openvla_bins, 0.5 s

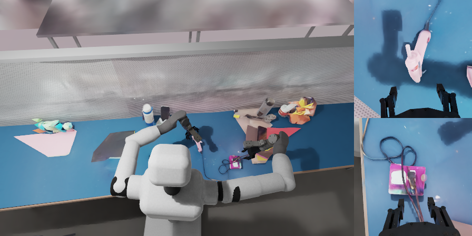R 469 254 1348, -51 49 71, -9 -85 52, 42. L 119 123 1417, 34 48 81, -76 65 -6, 72. Camera 1388, 1 -52 -85

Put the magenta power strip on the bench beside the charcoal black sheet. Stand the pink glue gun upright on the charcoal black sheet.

102 151 151 128 128 128 164 146 151 158 127 129 128 255
